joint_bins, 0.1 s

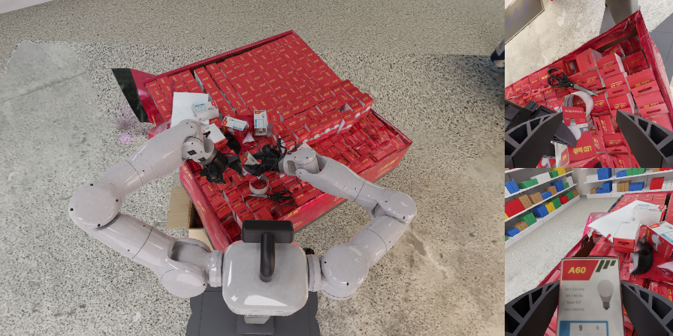R joints -12 -40 4 -109 92 28 3, 445 57 146, 31 82 -48, 86 -46 -22, 58. L joints 117 40 -126 -113 -33 -39 -55, 340 115 208, -2 -45 -89, -22 87 -43, 72. Camera -170 42 1169, 50 0 -87, 3 -100 2

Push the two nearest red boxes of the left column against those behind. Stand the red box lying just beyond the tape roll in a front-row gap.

124 131 127 130 118 114 145 157 131 129 127 131 128 125 129 208
